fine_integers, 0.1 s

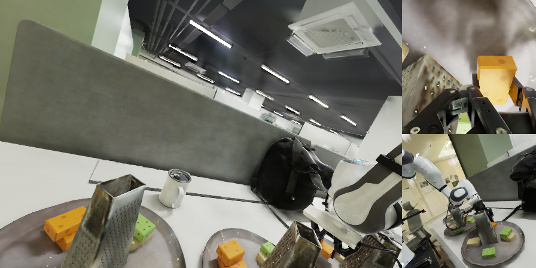R 525 -223 47, 0 -37 -93, 100 9 -4, 41. Camera 312 513 346, 88 -45 -16, -37 -86 36
52487,-22291,4674,19236,21170,-4056,4082

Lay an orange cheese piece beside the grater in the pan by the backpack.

51461,-20982,3678,19253,21044,-3610,31
